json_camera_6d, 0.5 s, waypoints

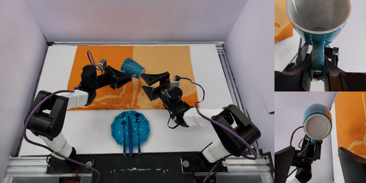R 35 -47 922, -51 -69 51, 9 55 83, 84. L -42 -69 930, 85 -35 40, 6 -68 -73, 15. Camera 964, 1 -51 -86
{"right": {"position": [0.035, -0.047, 0.922], "rotation": [0.853, -0.472, 0.224, 0.085, 0.549, 0.832], "gripper": 0.084}, "left": {"position": [-0.042, -0.069, 0.930], "rotation": [-0.526, -0.646, 0.553, 0.061, -0.678, -0.733], "gripper": 0.015}}

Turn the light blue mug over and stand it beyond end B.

{"right": {"position": [0.035, -0.047, 0.922], "rotation": [0.853, -0.472, 0.224, 0.085, 0.549, 0.832], "gripper": 0.085}, "left": {"position": [-0.042, -0.067, 0.932], "rotation": [-0.527, -0.639, 0.560, 0.065, -0.687, -0.723], "gripper": 0.000}}
